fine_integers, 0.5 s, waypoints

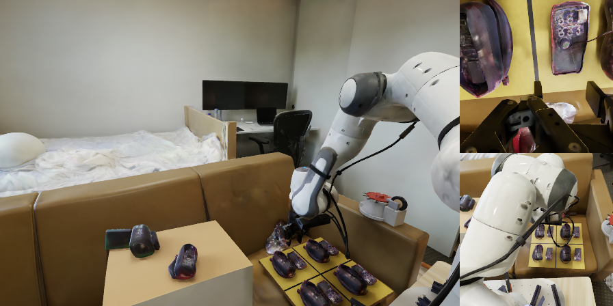R 545 -210 139, 6 -1 -100, 22 98 1, 48. Camera 1 467 776, 81 -52 -28, -54 -84 0
54451,-20989,13886,3432,30572,-11,4828

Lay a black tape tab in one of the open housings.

49819,-33919,31683,5110,30978,384,4808
